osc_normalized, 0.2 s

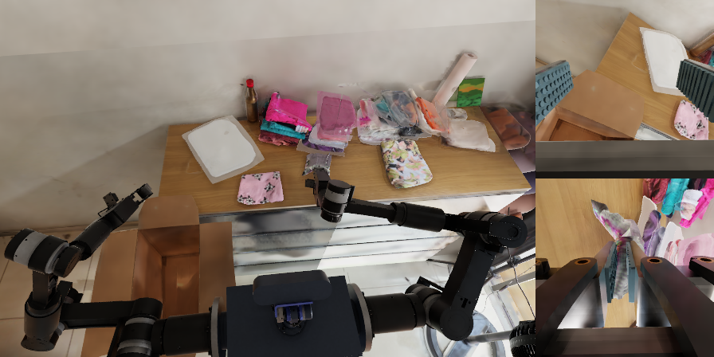R 516 -178 405, 79 -10 -60, 60 -7 80, 9. L 380 419 583, 77 -1 -63, 31 -87 38, 84. Camera -86 49 1345, 54 -3 -84, -9 -100 -2

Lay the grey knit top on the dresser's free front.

[-0.007, 0.004, -0.075, 0.000, 0.000, 0.000, 1.00, 0.000, 0.000, 0.000, 0.000, 0.000, 0.000, -1.00]
